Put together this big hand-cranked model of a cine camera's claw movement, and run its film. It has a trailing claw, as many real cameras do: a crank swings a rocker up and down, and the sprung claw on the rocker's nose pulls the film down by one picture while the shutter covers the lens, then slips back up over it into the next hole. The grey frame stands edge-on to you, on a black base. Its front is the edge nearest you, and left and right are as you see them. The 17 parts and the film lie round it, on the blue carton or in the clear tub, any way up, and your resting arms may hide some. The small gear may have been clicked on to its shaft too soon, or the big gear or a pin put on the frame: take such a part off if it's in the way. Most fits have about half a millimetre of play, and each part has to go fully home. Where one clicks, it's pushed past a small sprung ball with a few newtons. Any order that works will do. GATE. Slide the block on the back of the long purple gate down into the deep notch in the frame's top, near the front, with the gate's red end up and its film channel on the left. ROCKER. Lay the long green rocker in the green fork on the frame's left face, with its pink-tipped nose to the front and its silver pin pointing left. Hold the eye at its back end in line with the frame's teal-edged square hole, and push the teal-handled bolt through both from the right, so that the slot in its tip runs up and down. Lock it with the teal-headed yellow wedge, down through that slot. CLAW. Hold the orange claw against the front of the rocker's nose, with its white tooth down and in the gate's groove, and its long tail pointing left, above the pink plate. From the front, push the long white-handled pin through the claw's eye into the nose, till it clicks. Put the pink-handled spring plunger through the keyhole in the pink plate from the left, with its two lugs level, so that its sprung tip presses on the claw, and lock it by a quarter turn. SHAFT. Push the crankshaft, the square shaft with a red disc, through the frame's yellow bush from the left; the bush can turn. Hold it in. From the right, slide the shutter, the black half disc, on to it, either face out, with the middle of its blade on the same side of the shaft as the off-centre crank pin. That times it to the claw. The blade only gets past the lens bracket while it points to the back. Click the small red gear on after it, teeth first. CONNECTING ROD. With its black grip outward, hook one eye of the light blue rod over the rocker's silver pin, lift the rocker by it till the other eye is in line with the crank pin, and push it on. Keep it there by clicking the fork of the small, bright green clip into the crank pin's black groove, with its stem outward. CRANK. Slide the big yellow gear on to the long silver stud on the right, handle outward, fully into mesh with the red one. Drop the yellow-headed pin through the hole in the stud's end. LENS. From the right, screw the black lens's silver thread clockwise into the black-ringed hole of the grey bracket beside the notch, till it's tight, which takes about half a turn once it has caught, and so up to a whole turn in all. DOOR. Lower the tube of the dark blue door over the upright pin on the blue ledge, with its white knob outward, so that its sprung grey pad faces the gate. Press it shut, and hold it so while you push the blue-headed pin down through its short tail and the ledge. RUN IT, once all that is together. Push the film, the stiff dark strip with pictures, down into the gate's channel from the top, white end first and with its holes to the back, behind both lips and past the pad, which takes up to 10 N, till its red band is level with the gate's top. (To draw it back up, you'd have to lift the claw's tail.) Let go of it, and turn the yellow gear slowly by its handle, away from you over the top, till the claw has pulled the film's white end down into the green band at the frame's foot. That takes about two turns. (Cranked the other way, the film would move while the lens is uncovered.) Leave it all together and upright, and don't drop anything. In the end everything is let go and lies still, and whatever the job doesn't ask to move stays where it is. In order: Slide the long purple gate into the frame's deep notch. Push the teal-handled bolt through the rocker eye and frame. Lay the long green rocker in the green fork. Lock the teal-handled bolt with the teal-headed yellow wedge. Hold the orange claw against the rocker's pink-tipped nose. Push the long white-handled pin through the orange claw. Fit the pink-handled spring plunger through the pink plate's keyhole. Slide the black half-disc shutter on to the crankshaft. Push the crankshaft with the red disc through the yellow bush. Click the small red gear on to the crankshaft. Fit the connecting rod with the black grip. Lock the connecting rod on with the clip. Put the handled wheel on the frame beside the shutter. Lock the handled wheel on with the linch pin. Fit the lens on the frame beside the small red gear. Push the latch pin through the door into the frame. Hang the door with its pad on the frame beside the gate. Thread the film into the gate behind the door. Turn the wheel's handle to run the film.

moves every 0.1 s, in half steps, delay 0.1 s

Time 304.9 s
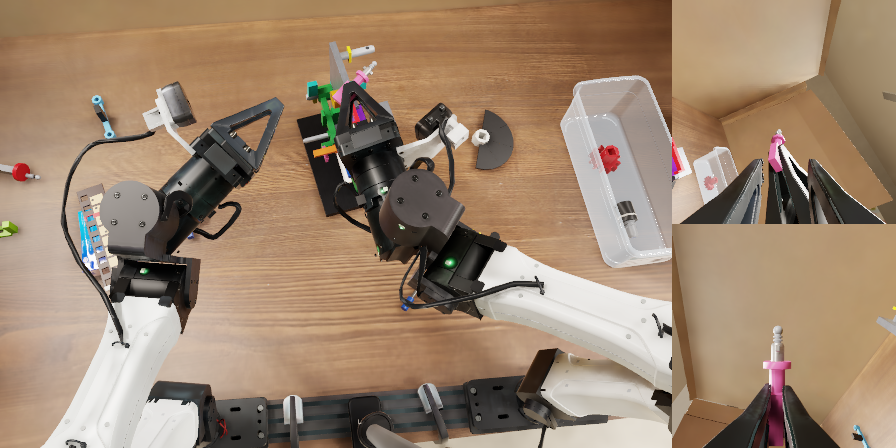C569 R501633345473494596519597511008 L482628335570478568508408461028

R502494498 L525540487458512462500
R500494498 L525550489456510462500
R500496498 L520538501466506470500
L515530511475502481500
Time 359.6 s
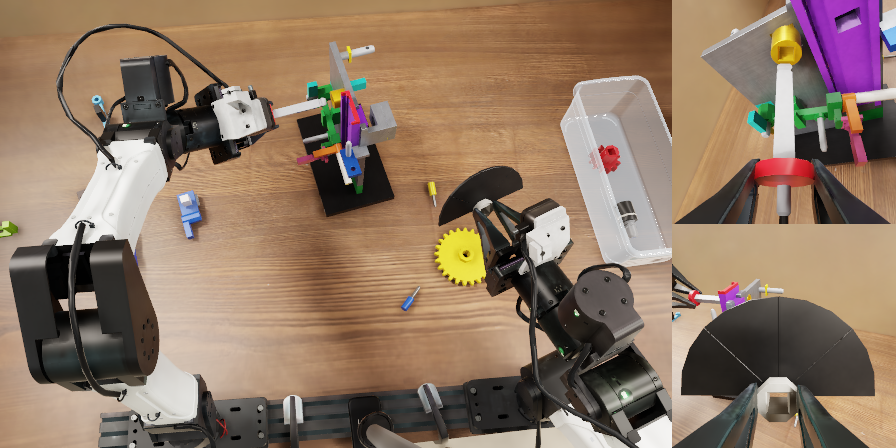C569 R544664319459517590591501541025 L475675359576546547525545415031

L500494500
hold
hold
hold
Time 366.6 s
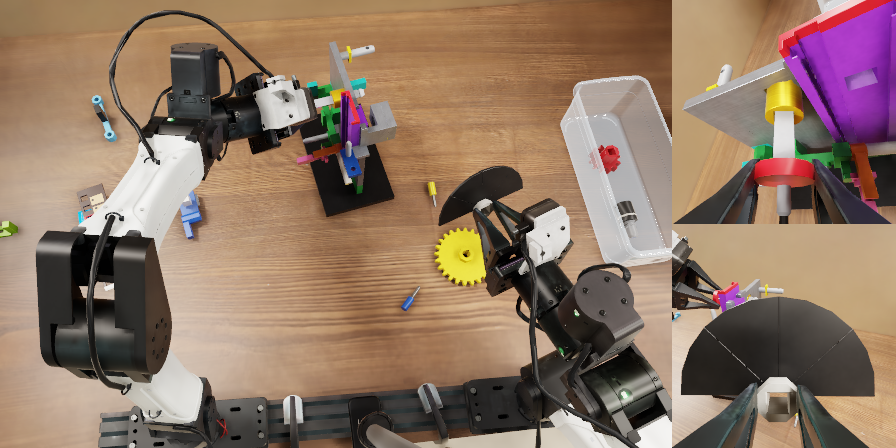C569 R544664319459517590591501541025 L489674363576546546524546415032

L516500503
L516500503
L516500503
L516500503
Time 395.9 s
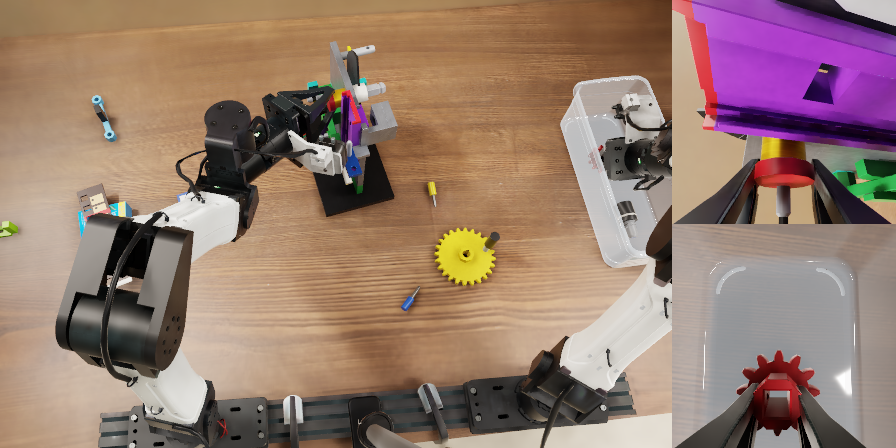C569 R617718366495587549600500510023 L496675366571513570507597475032

R500500500500498500478 L502498498
R500500500500500500478
hold
hold
L502498498
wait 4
L502498498
R500484500
R500468500
R500450502
R504430506
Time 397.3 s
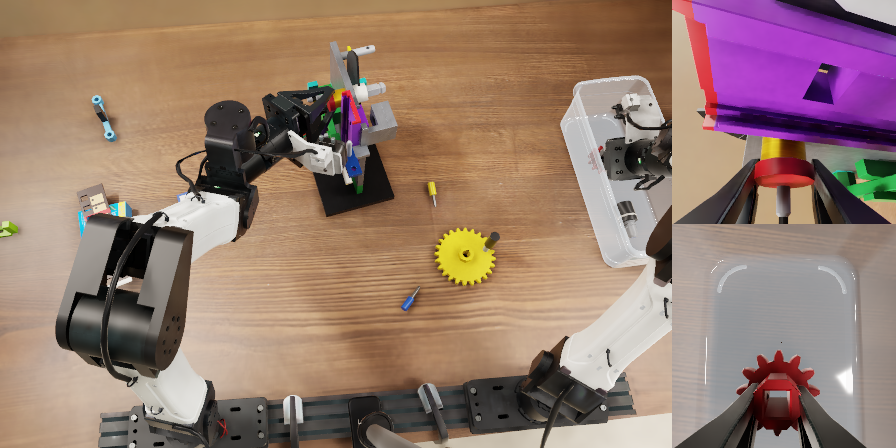C569 R616718364494588546600502510024 L496675366571513570507597475032

R507406510506500496490
R511384519512500493490
R513350527516500491490 L502498498
R509332528518502493490
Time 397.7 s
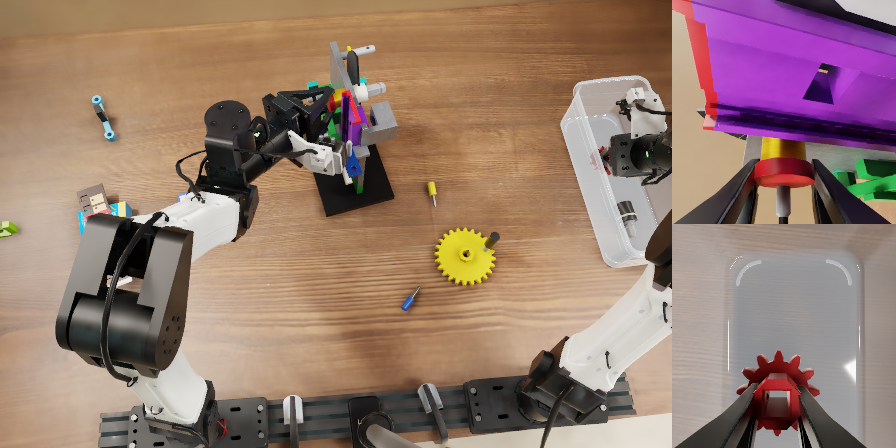C569 R615709363491590542599505510024 L496675366571513570507597475032

R486344547524506505490
R465366562529510516490 L502498498
R438406567530512530490 L502498498
R425430562528514540490 L502498498
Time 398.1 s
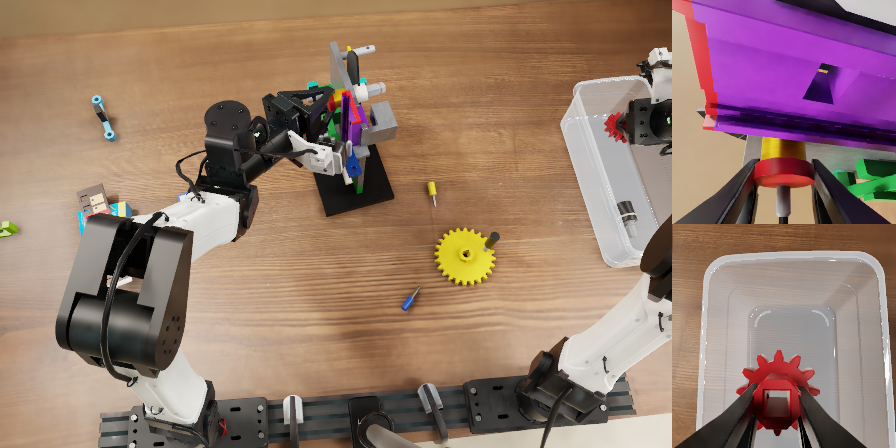C569 R612693370489586550599509507024 L496675366571513570507597475032

R443442547522512533490
R438450541520512537490
R432454544520512541490 L502498498
R440462533514508535490
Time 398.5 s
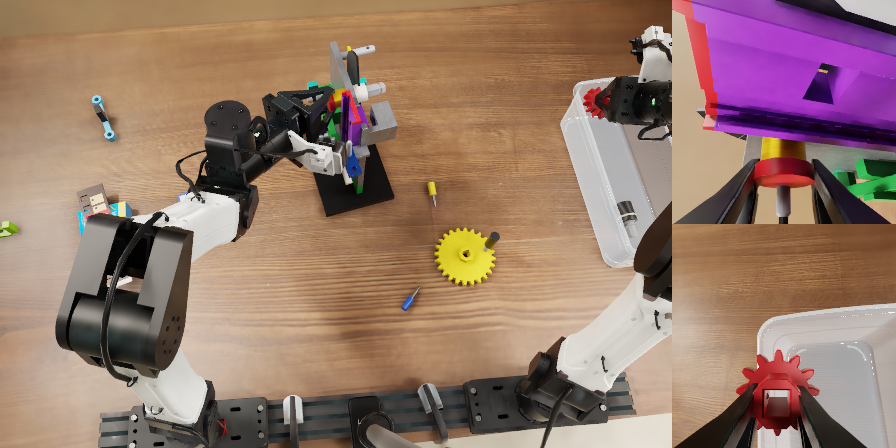C569 R603688379480577560597523503024 L496675366571513570507597475032

R429472522510506541490
R425474526510506545490 L502498498
R437478519506504538490
R427478516504502542490 L502498498
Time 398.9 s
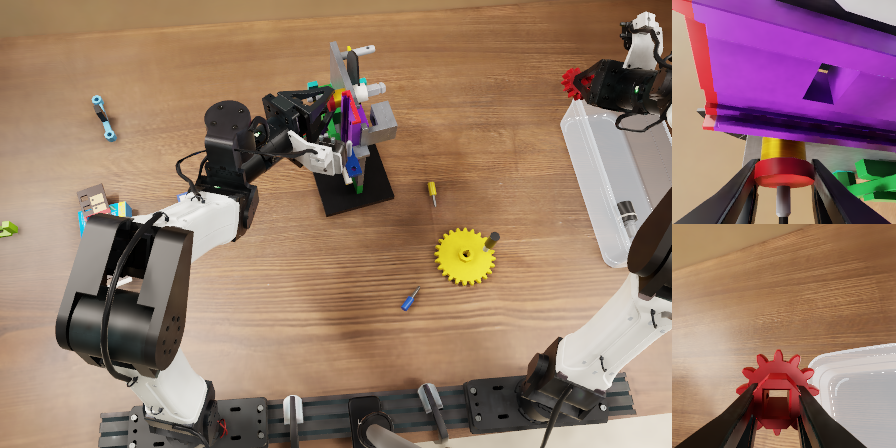C569 R593686384469570564592539502024 L496675366571513570507597475032

R421478518504502546490
R435484511502500540490 L502498498
R425486508498498544490
R421484510497498548490 L502498498
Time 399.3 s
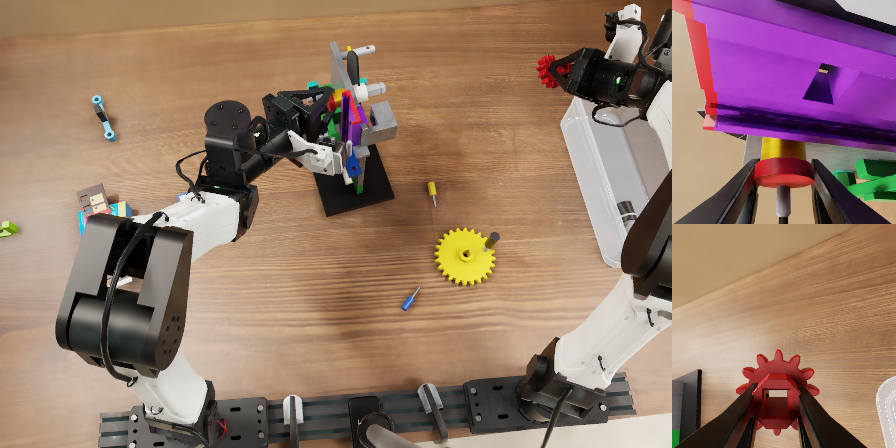C569 R584683388458562567584554502024 L496675366571513570507597475032

R436490505496498540490
R426490498490494544490 L502498498
R422486498490494548490
R408482497489490552490 L502498498
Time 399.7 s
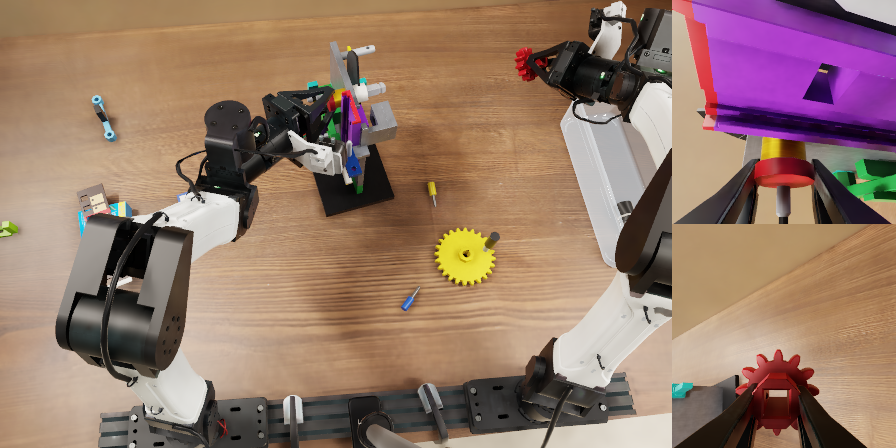C569 R573681391447553566572569503024 L496675366571513570507597475032

R398484491485488555490 L502498498
R401484483481484555490
R403484479477484555490
R405482473475482555490 L502498498
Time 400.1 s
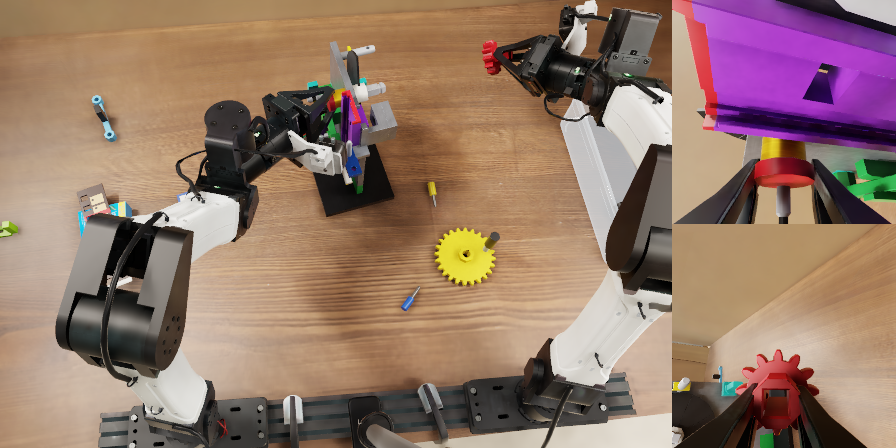C569 R558679391432541560554584504024 L496675366571513570507597475032

R406482467473480553490
R410484461467476550490
R412486457465474548490
R416484454466472544490
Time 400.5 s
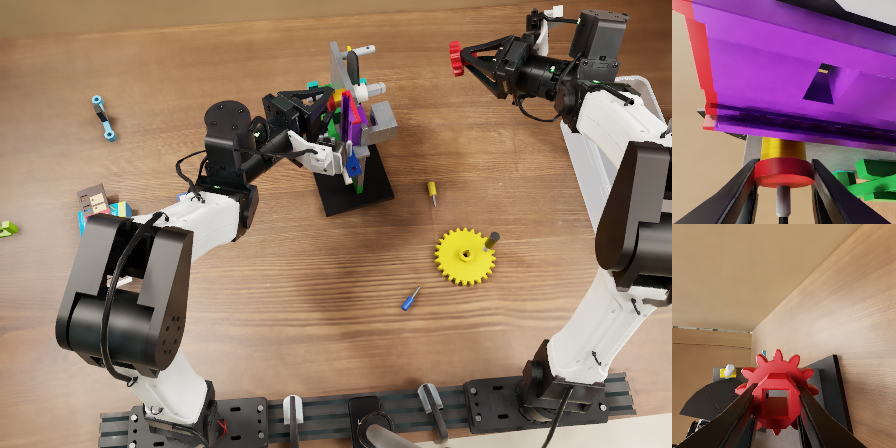C569 R544676388418529549533595498024 L496675366571513570507597475032

R419484448466472542490 L502498498
R444488459472478531490
R452492457471478527490
R458492462475480523490
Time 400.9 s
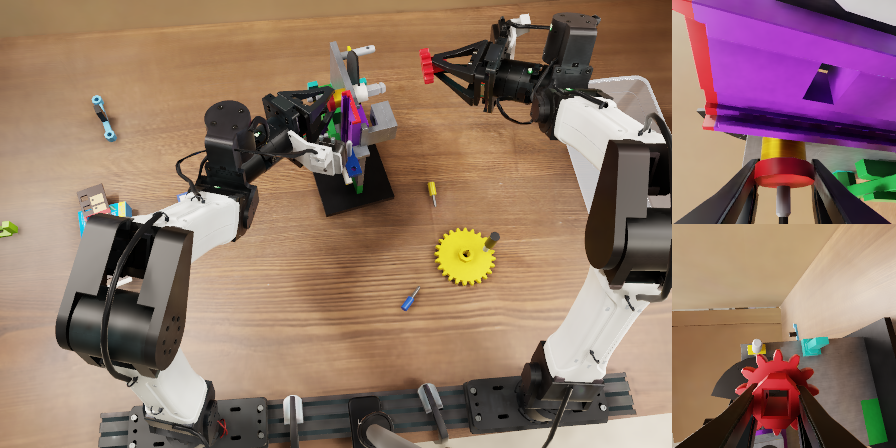C569 R534674383409520537517598489024 L496675366571513570507597475032

R456492462477480521490
R468494466481484517490
R473496471483486513490
R477498475487488509490
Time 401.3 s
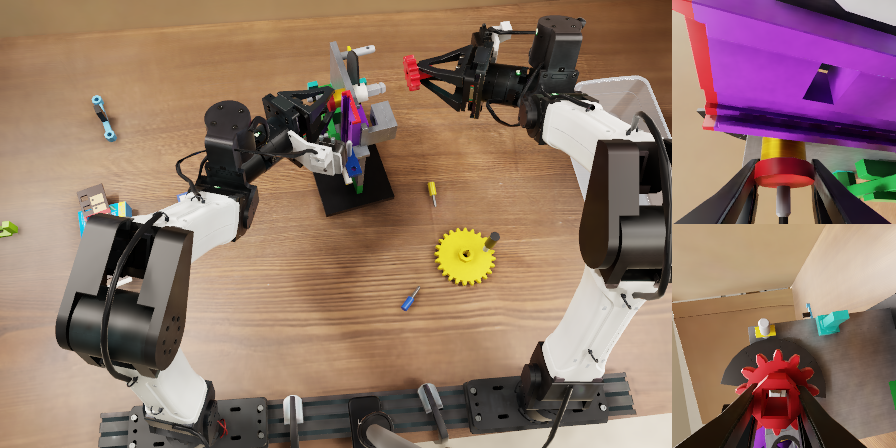C569 R529673379405515529510598482024 L496675366571513570507597475032

R477498477490490507490
R477498479492490508490
R481498481492492506490
R481498481492492506490
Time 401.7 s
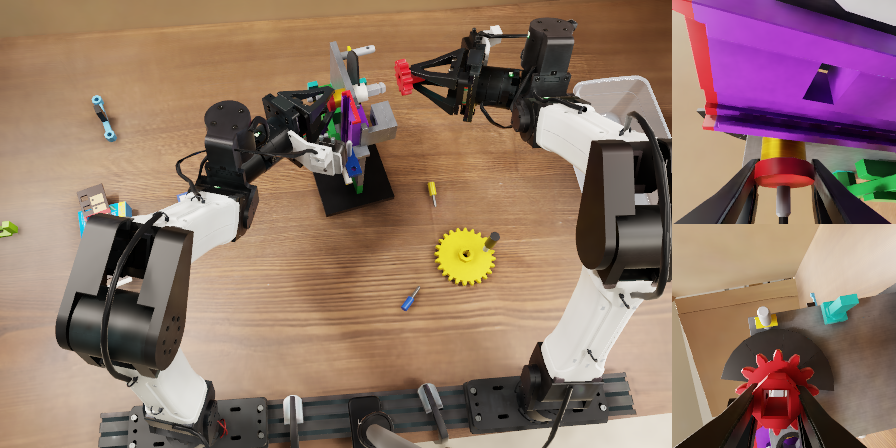C569 R525672377404513525508597479024 L496675366571513570507597475032

R483500481492492506490 L502498498
R485498481494492506490
R491498485496494504490 L502498498
R495500488496496504490
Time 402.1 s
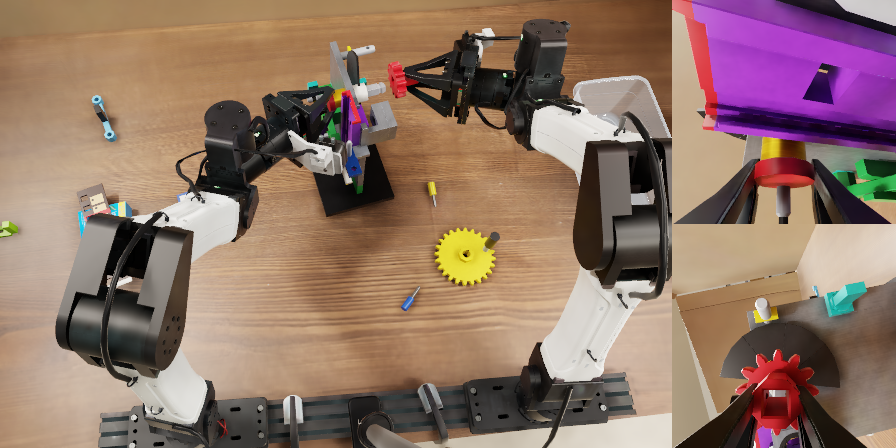C569 R523672376403512523507597477024 L496675366571513570507597475032

R497500490 L502498498
R497500490 L502498498
R497500490
R499500490 L502498498
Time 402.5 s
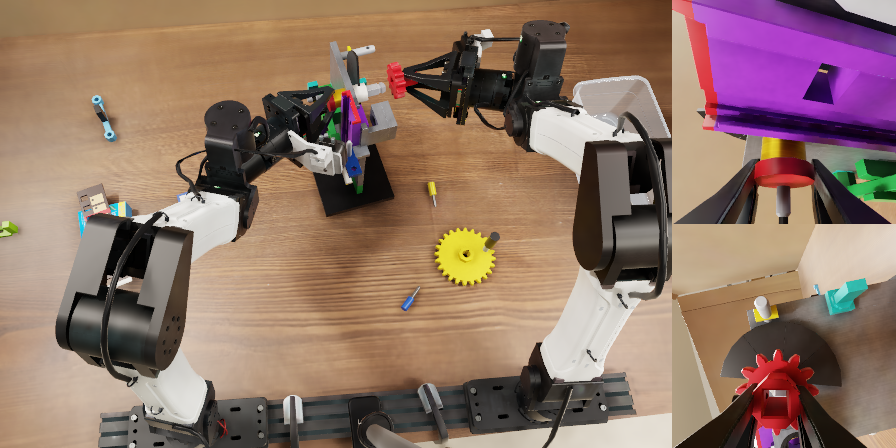C569 R523672376403512523506597476024 L496675366571513570507597475032

R498500492 L502498498
R498498494
R500496496
hold
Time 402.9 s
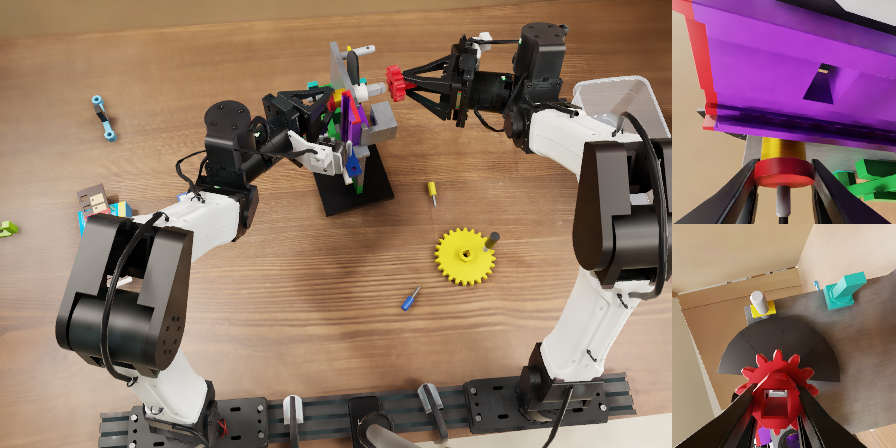C569 R523673375403511521506597475024 L496675366571513570507597475032

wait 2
L502498498
L502498498
R498498500
R496498498500502498490 L502498498
R496498498 L502498498
R494496500
R494494502 L502498498
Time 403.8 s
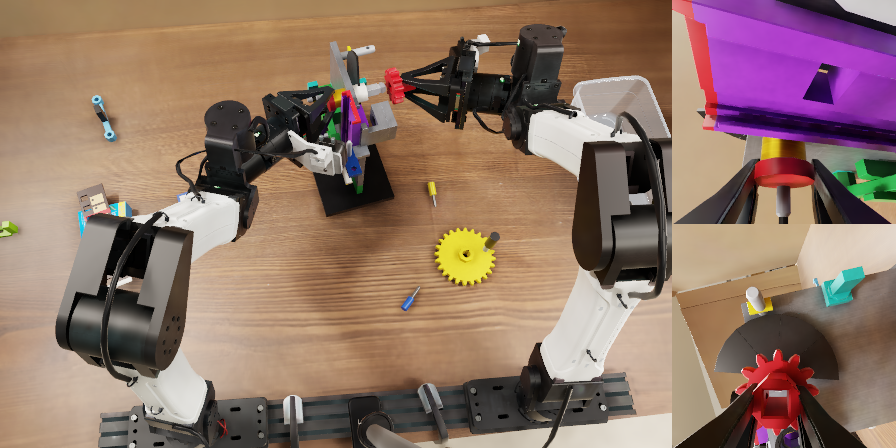C569 R522673374403512520506597475024 L496675366571513570507597475032

R496494502
R496494502
R496494502
R496492504 L502498498
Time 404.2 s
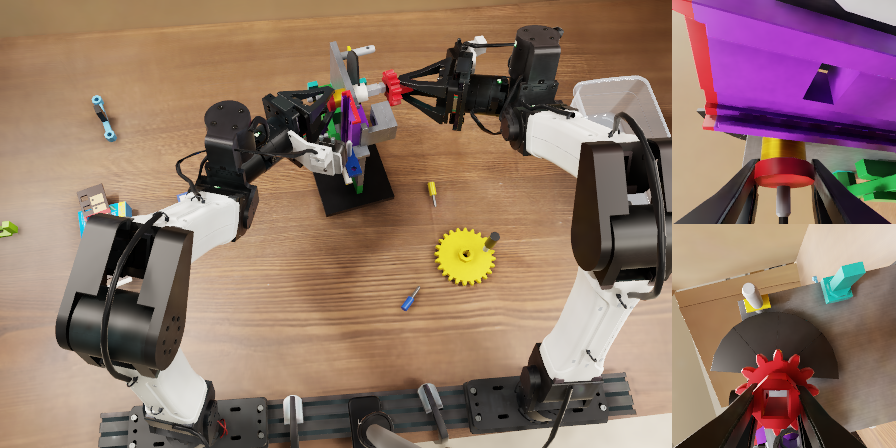C569 R521674373403512520506596474024 L496675366571513570507597475032

R496490504502506498490 L502498498
R498488506504506498490
R500488506504506498490 L502498498
R500488506504504498490
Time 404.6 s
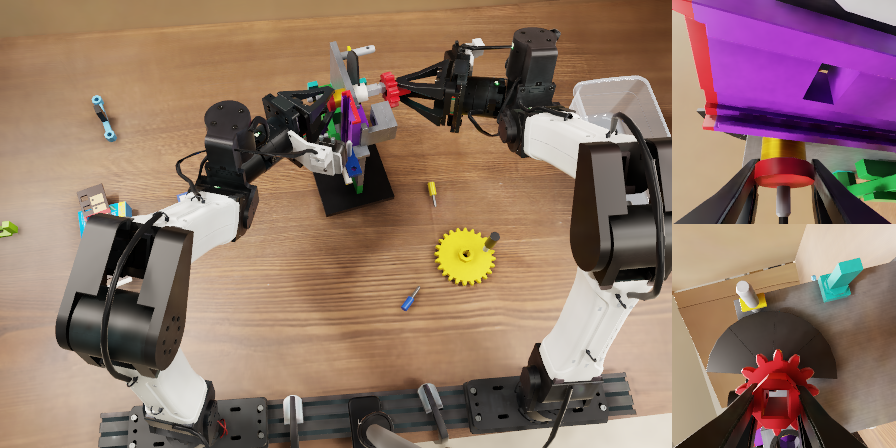C569 R521674373403512520506596474024 L496675366571513570507597475032

R500488506504504498490
R502488506504504498490 L502498498
R502488506 L502498498
R502486504 L502498498
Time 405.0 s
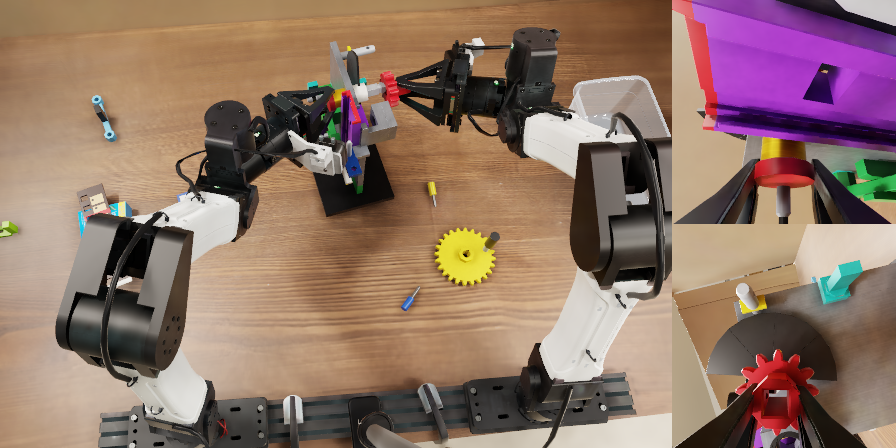C569 R521674374403512521507596474024 L496675366571513570507597475032

R500488502
R500492502
hold
L502498498
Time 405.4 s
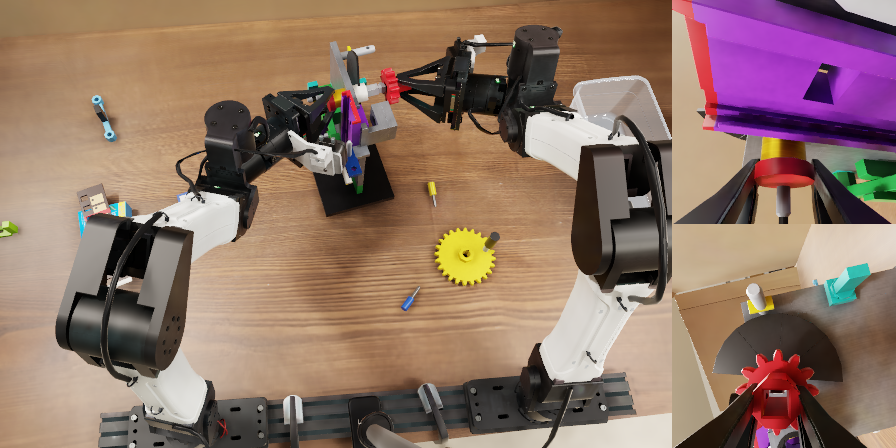C569 R521673374403512522507597475024 L496675366571513570507597475032

L502498498
hold
R500496502
R500496502
R500496502
R500494502
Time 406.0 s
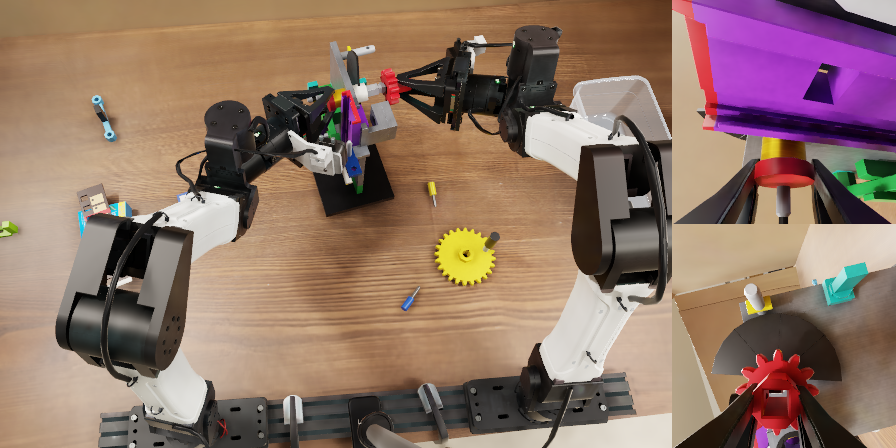C569 R521673374403513522507596474024 L496675366571513570507597475032

R500494502
R500496502 L502498498
R500496500
hold
L502498498
L502498498
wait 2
L502498498
R498498500500500500507
hold
R496498500
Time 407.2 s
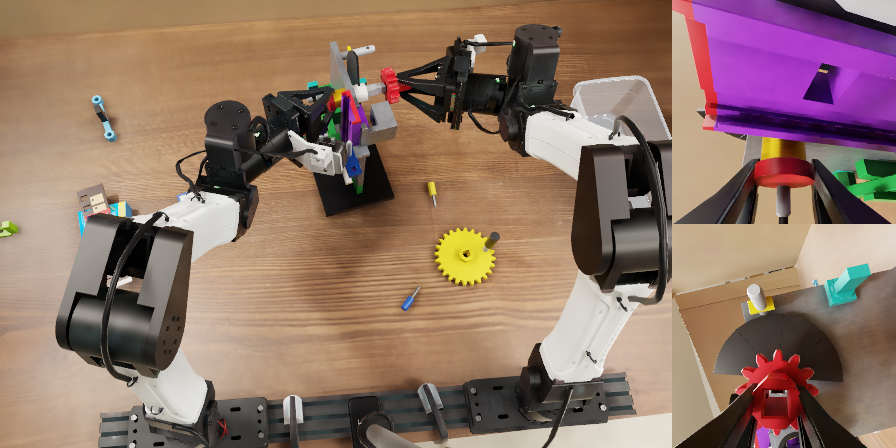C569 R521672374403512522507597475024 L496675366571513570507597475032

R496498500
R496500500
R496500500 L502498498
R496500500 L502498498
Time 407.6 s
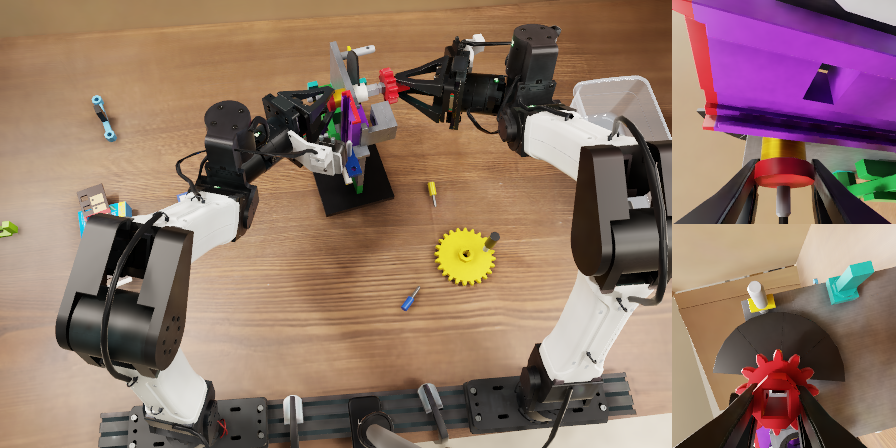C569 R520672373403512521507597475024 L496675366571513570507597475032

R496500500
R496502500
R496502500
R496502500 L502498498
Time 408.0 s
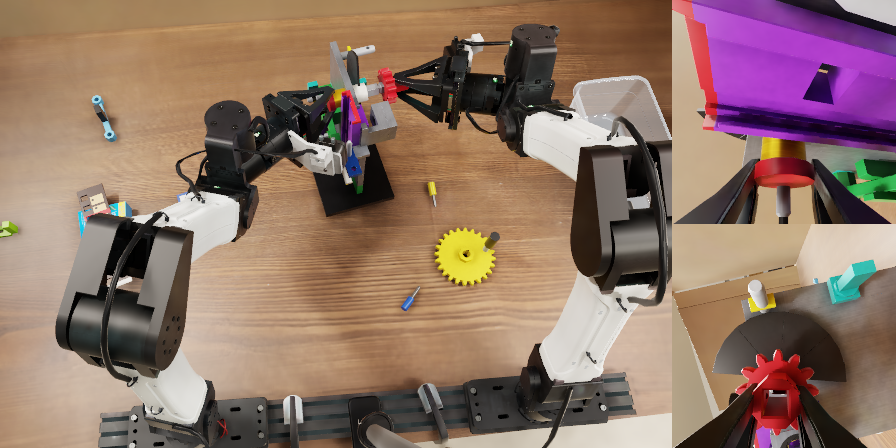C569 R519672373403513521507597475024 L496675366571513570507597475032

R494502498 L502498498
R494502498
R496502498
R496502498
R496502498 L502498498
R496502498
R496502498 L502498498
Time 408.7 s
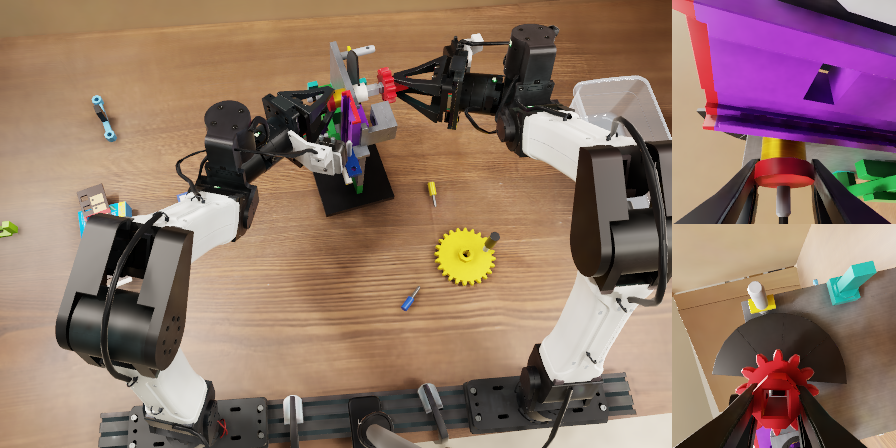C569 R519672374403513522507597475024 L496675366571513570507597475032

R496502498
R496502496
R500502498
R504502500 L502498498
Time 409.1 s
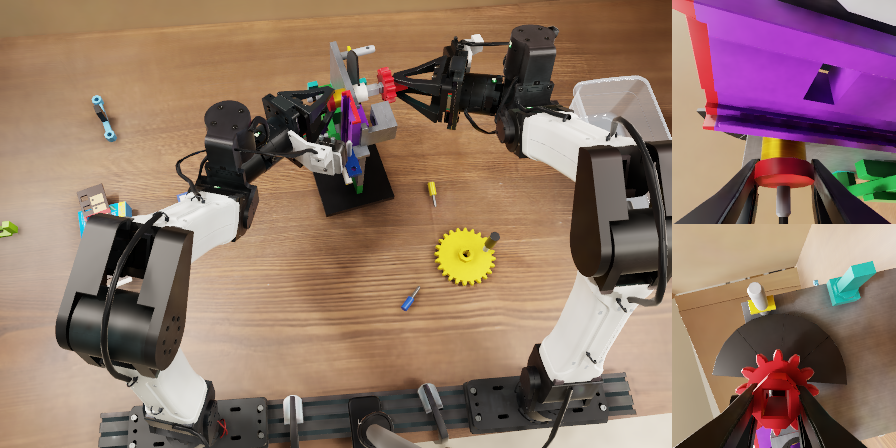C569 R519672374403512522507597475024 L496675366571513570507597475032

L502498498
hold
R500502498
R498502496
R496502496
R496502496 L502498498
R494502496
R494502494502498500500
R492502494
R490502493
R490502493
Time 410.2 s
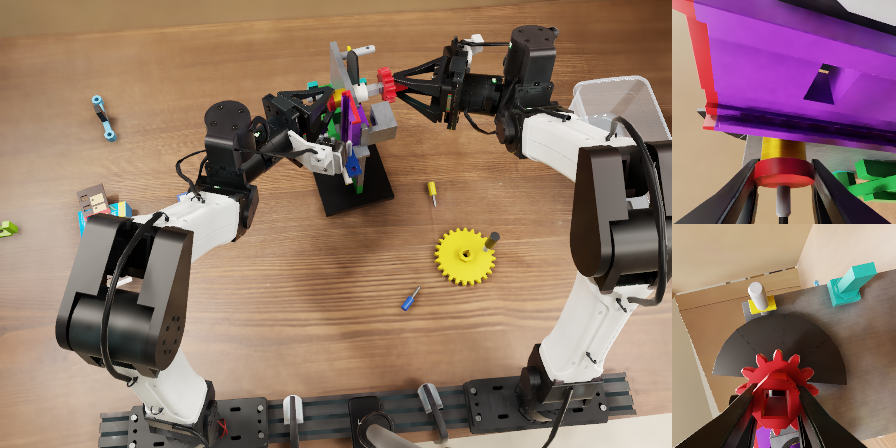C569 R519672374403512522507597476024 L496675366571513570507597475032

R492502494
R492502494
R490502493
R492502494
R494502496
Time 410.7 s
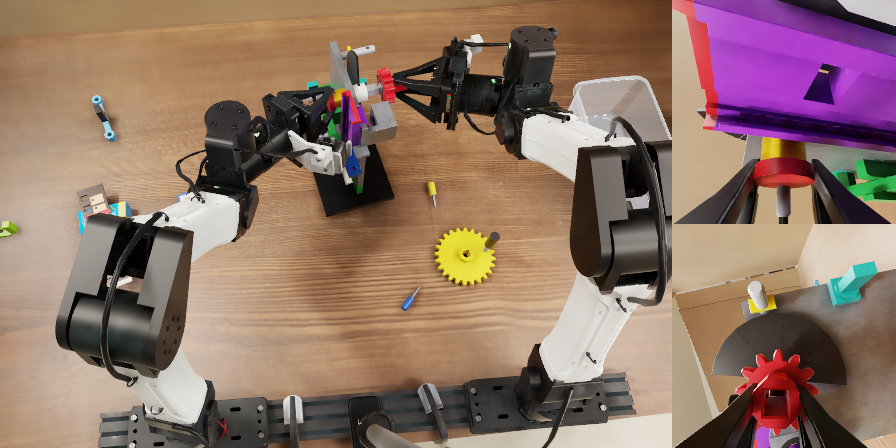C569 R519672373403512522507597476024 L496675366571513570507597475032

R494502496
R494502496
R502502498 L502498498
R522502503498502502500
R528500505
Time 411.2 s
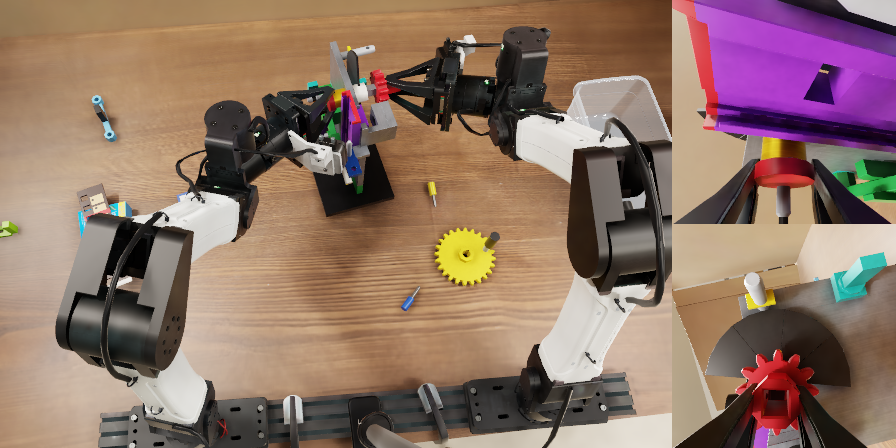C569 R517672373403512521507597477024 L496674366571513570507597475032

R522502503494502500500
R514502499492500500500
R514500501492500500500
R514500501
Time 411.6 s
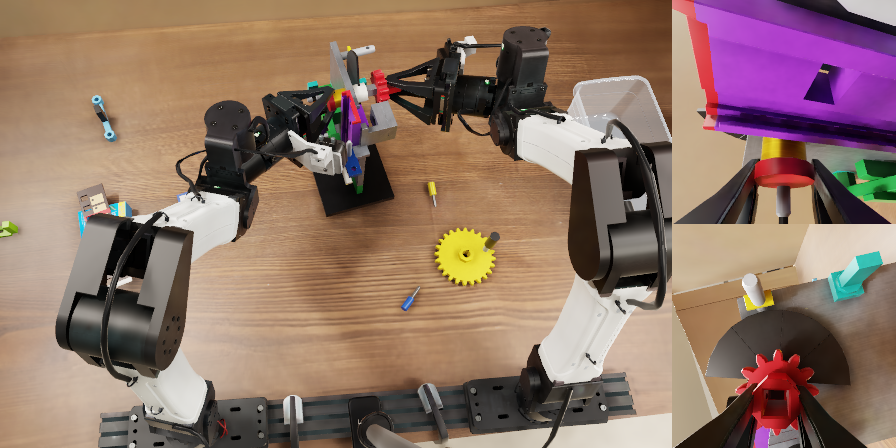C569 R517672373403514522508596474024 L496674366571513570507597475032

R514500501
R514498501
R512498503500498502500
R512498503504498502500
R510500503506498502500
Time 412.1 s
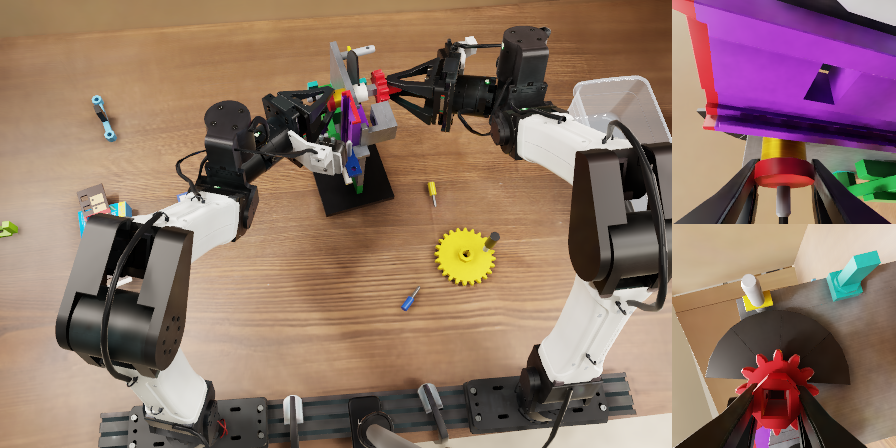C569 R517672373403514522508596474024 L496674366571513570507597475032

R510502501506498504500
R508504500508496504500
R508504498506496504500
R508504496504494504500 L502498498
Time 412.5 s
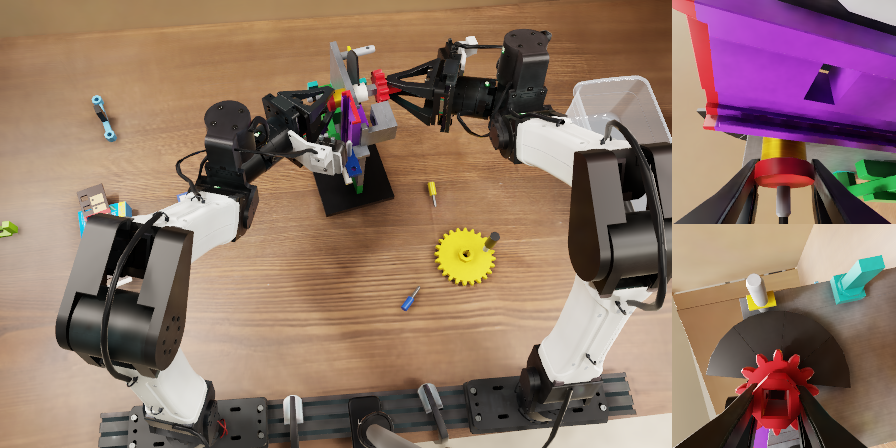C569 R517672373404512524507597478024 L496674366571513570507597475032

R506504494502494504500
R506502494500494502500
R504500494498494502500
R504498496496494502500
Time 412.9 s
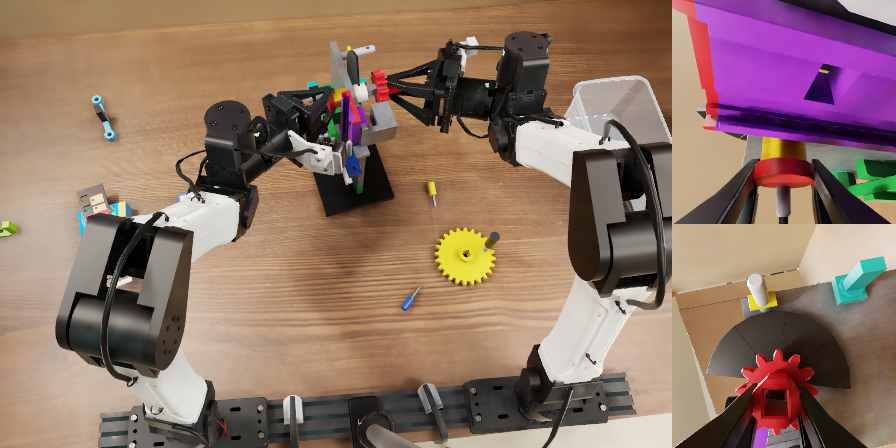C569 R517672373404512524506597478024 L496674366571513570507597475032

R502498496494494500500
R502498496494494500500
R502500496498494500500
R502500498502494502500
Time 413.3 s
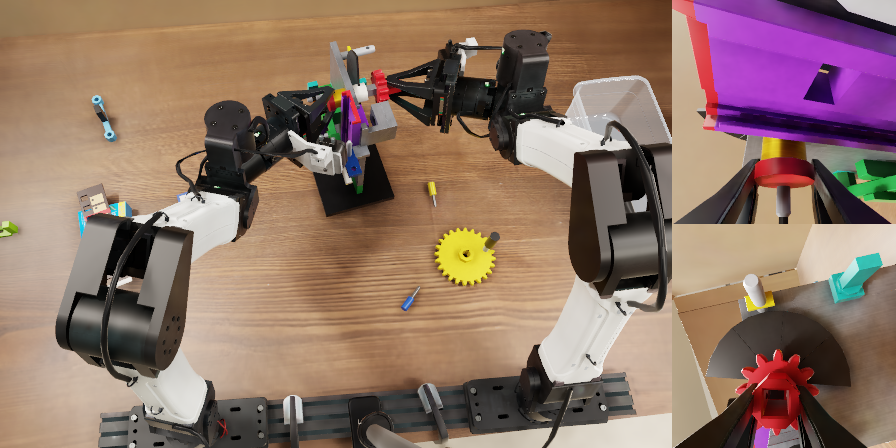C569 R517672373404513524507597475024 L496674366571513570507597475032

R502500498502492502500
R502500496500494502500
R504500498500494502500
R502500498500494502500
R502500498500494502500
R502500498502494502500
R502500498502494502500
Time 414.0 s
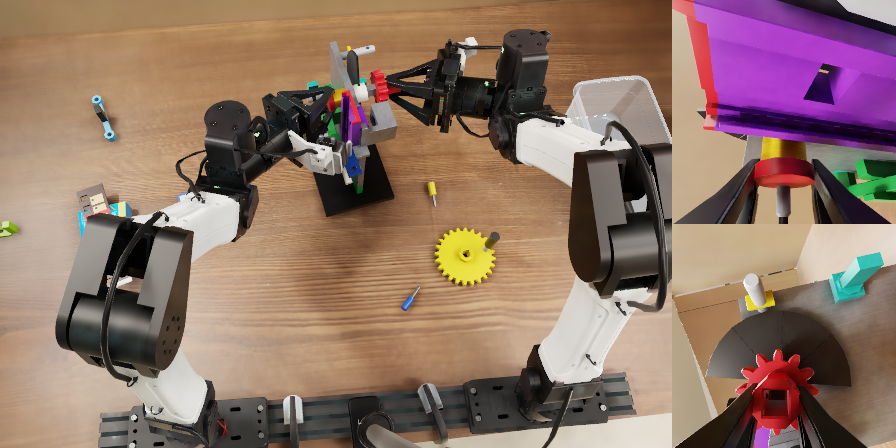C569 R517672373404513523507597475024 L496674366571513570507597475032

hold
hold
hold
hold
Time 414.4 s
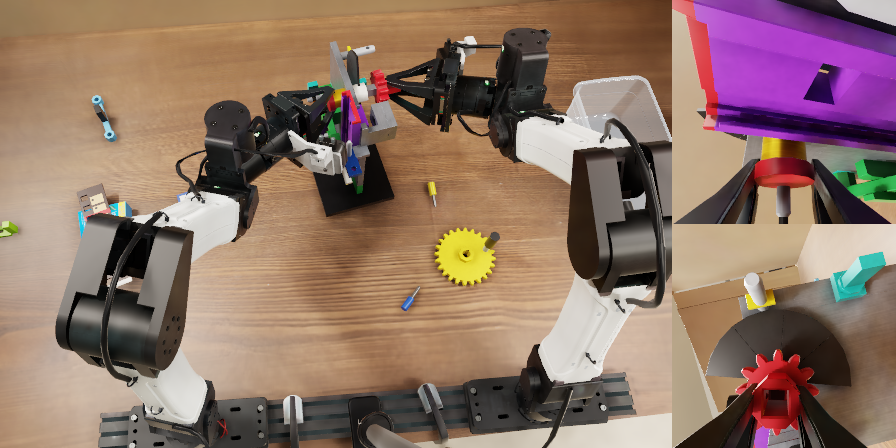C569 R517672373403512522507597476024 L496674366571513570507597475032

hold
R500502500
R498502504
R498502504
R500502504
R496502502 L502498498
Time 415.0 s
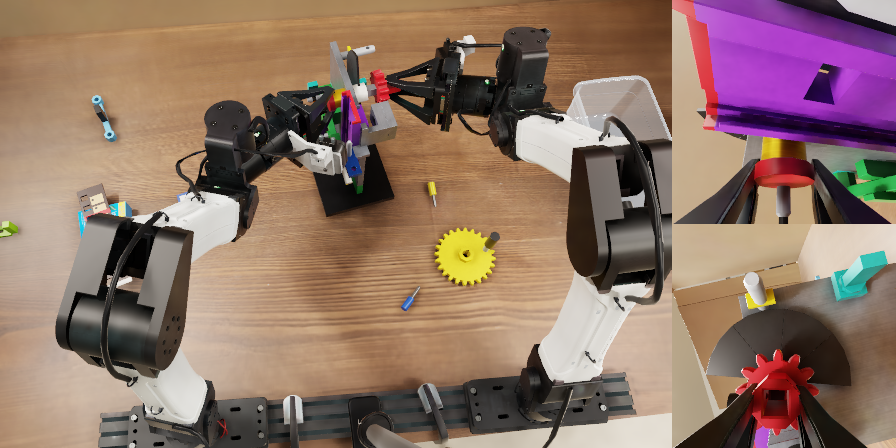C569 R517672373403511520506597476024 L496674366571513570507597475032

R494502498
R492502498
R492504498
R490502497
R488502495
R486502495
R482504495
R478504493
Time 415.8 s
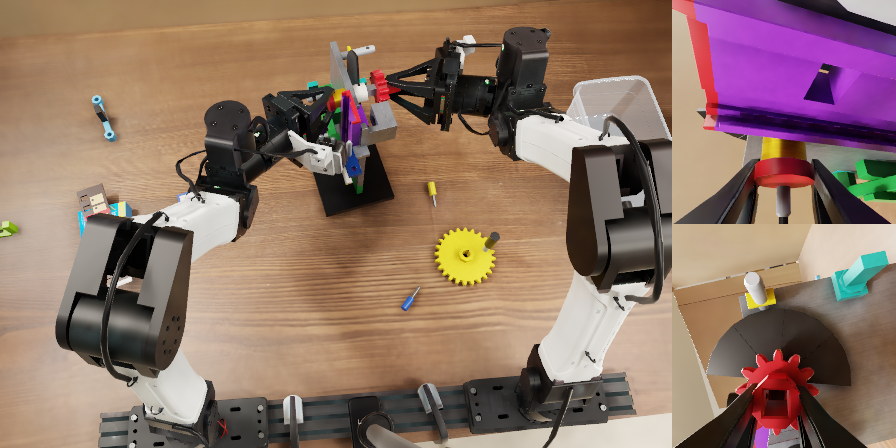C569 R517672373403511520506597476024 L496674366571513570507597475032

R476504493
R472504493
R468502490 L502498498
R465502488
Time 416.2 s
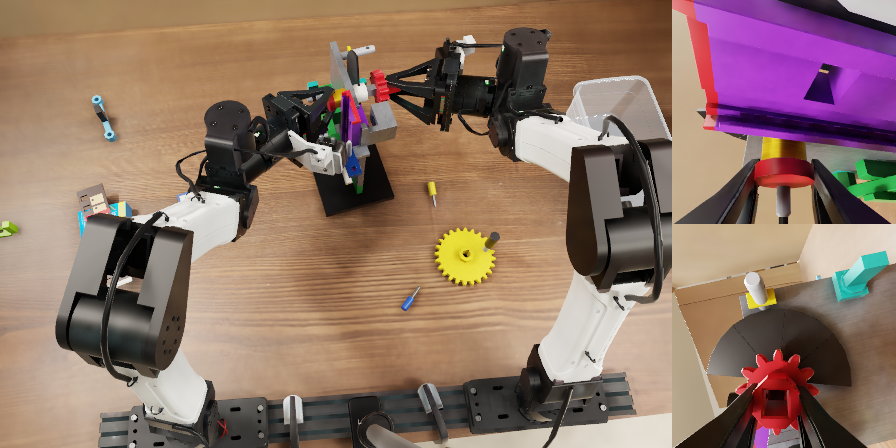C569 R517672373403511520506597476024 L496674366571513570507597475032

R459502486 L502498498
R459502484496500498500
R459502486 L502498498
R459502486 L502498498
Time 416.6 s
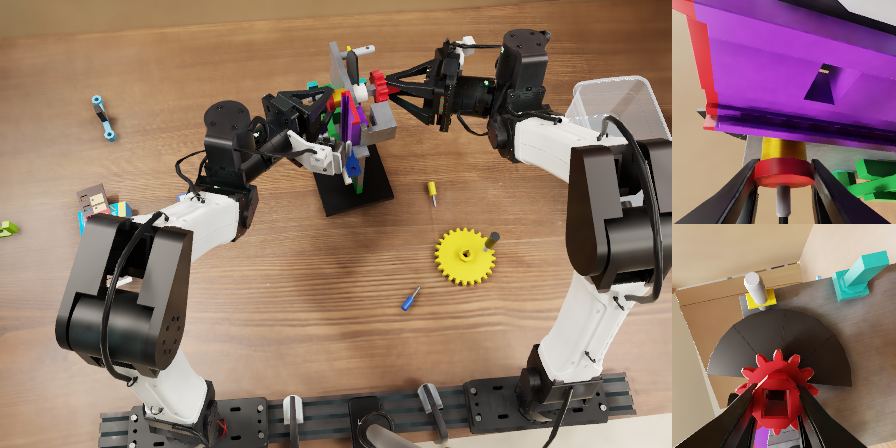C569 R516672373403511521506597476024 L496675366571513570507597475032

R461502486 L504498498
R461502486 L504498498
R461502486 L504498498
R461502486 L504498498
R463502486 L504498498
R463502486 L504498498
R463502486 L504498498
R463502486 L502498498
R471502488 L504498498
R478500493498502498500 L504498498
R486500495 L504498498
R492500498 L502498498
R498500500500504496500 L504498498
R506500502 L504498498
R508500502 L504498498
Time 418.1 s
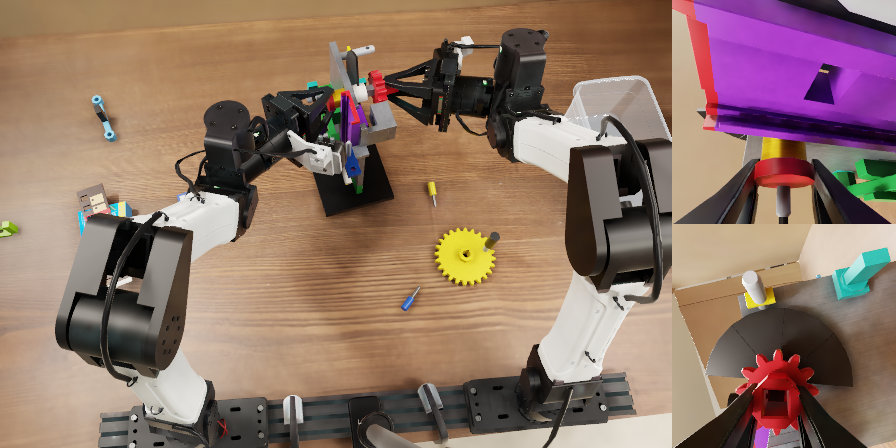C569 R516672373403511520506597476024 L496675366571513570507597475032

R500500498498504498500 L504498498
R492500494496502498500 L504498498
R488500491494500498500 L504498498
R490500493494502496500 L504498498
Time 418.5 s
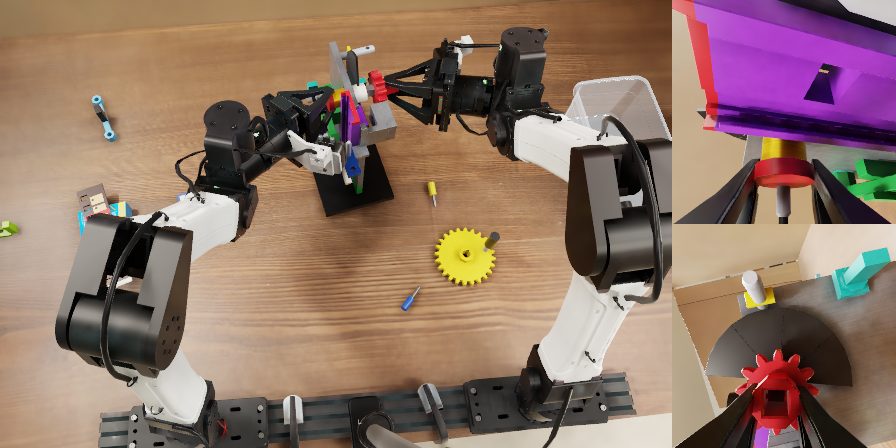C569 R516672373403512519506597475024 L496675366571513570507597475032

R490500493494502496500 L504498498
R490498493 L504498498
R490498493 L504498498
R488498493500504498500 L504498498
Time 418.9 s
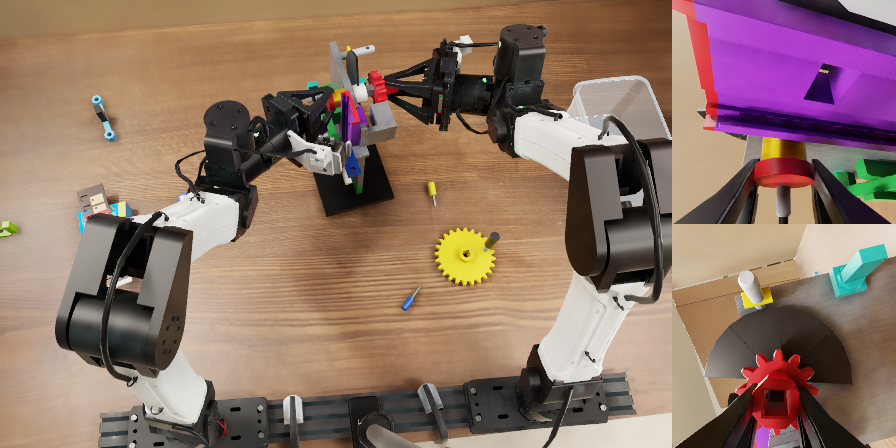C569 R516672373403512519507596473024 L496675366571513570507597475032

R488498495502504498500 L504498498
R488500495504504500500 L504498498
R488502495508504500500 L504498498
R488502493506504500500 L504498498
R488504493506502500500 L504498498
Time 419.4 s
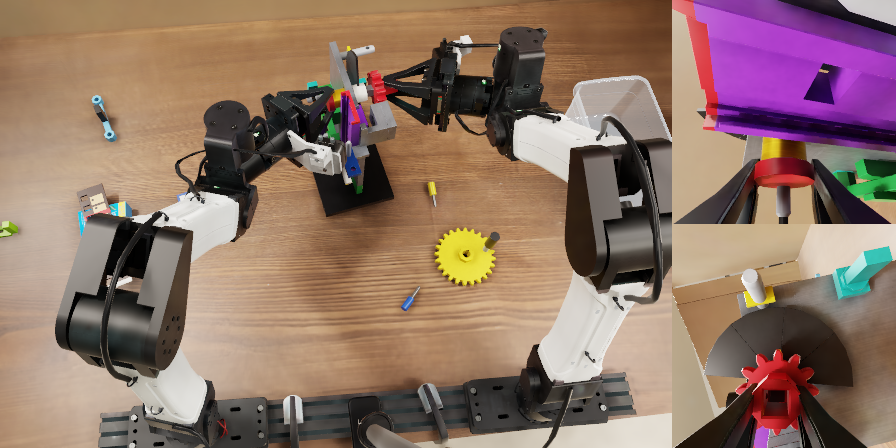C569 R516672372403511520506597477024 L496675366571513570507597475032

R488504493 L504498498
R488504491 L504498498
R488502491 L504498498
R486500491498502500500 L504498498
